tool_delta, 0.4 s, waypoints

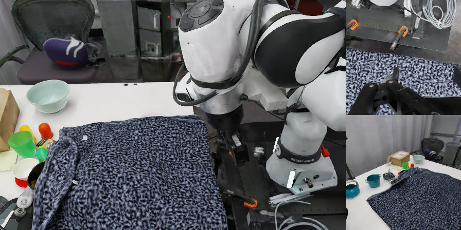R 138 486 432, 29 95 8, 22 1 -98, 79. Camera 779, 0 66 75, 100 0 0

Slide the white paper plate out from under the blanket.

R483435517494497498484
